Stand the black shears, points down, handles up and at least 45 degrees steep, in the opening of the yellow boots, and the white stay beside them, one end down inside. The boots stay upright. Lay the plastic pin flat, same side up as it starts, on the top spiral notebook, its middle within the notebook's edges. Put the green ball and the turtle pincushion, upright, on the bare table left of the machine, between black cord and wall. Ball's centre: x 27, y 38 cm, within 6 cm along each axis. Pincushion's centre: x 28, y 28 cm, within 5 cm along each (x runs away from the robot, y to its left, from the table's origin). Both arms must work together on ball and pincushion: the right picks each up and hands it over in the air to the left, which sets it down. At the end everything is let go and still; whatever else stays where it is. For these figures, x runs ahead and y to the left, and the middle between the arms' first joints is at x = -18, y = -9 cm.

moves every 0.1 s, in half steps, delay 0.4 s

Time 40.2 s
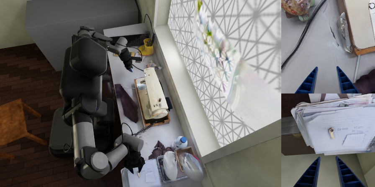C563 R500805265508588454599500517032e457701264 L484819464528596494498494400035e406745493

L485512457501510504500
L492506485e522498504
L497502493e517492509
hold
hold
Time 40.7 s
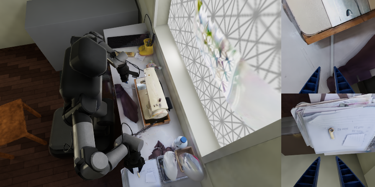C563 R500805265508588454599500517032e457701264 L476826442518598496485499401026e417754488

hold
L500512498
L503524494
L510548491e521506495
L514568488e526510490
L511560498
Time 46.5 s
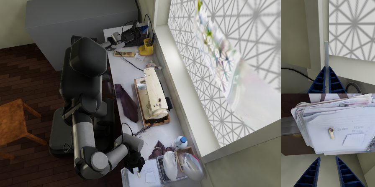C563 R500805265508588454599500517032e457701264 L518772549583493555555498417006e409767470

L497580491
L497578491e522494516
L497576493e524490524
L497566495
L501552494
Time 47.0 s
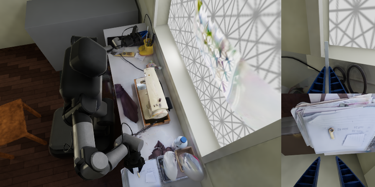C563 R500805265508588454599500517032e457701264 L517790548583493555555498417006e414769468

L503534496
L500526498
L500514500
L502504500
hold
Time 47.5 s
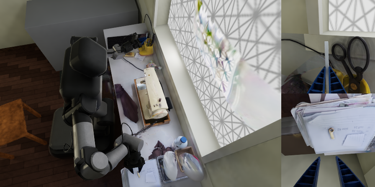C563 R500805265508588454599500517032e457701264 L516805547583494555555498417006e420768470

hold
hold
L502498500500500498520
L502498500500500498520
L500500500500500500514
hold
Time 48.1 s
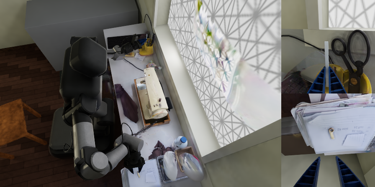C563 R500805265508588454599500517032e457701264 L516807547583494555555498417005e422768470

hold
hold
hold
L489498492
L476494484
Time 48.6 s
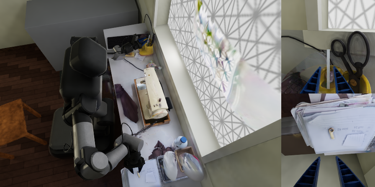C563 R500805265508588454599500517032e457701264 L516806547583493555555497417024e422768470

L447488467
L426480455
L415472449
L417464450e392480458
L437470465e421478473
L462486475
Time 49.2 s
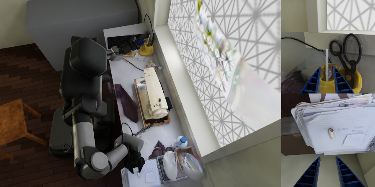C563 R500805265508588454599500517032e457701264 L510804542583493555555498416024e413769466

L484494487
L495500495
hold
hold
hold
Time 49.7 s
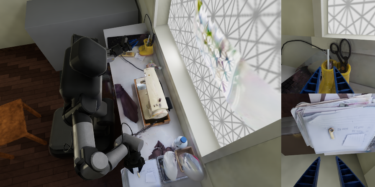C563 R500805265508588454599500517032e457701264 L495797533583493555555498417024e393766458

hold
hold
hold
hold
hold
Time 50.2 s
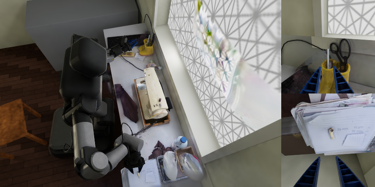C563 R500805265508588454599500517032e457701264 L495797532583493555555498417024e393766457

hold
hold
hold
hold
hold
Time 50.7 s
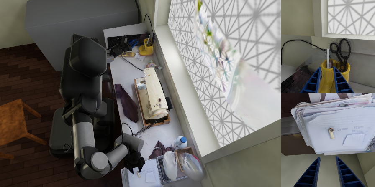C563 R500805265508588454599500517032e457701264 L495797532583493555555498417024e393766457

done
